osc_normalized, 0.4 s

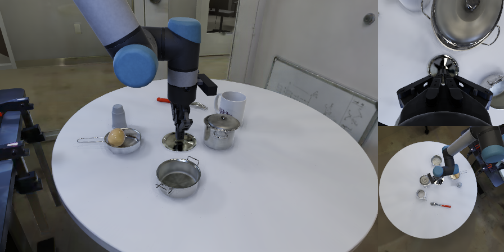R 578 -29 31, 0 1 -100, -5 -100 -1, 3. Camera 345 -600 428, 35 78 -52, 92 -38 6

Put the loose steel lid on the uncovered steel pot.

[0.000, -0.001, 0.335, 0.000, 0.000, 0.000, 0.99]
